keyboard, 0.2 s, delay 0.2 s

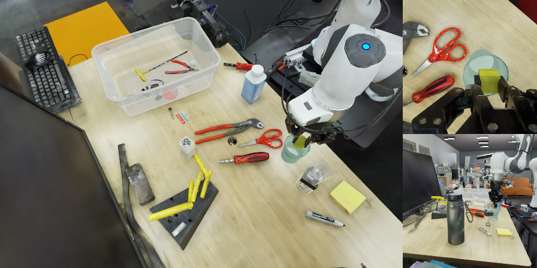R 278 676 335, -1 100 -2, 91 0 -42, 29. Camera 786, -2 88 47, 100 2 0

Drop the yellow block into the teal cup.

> x29
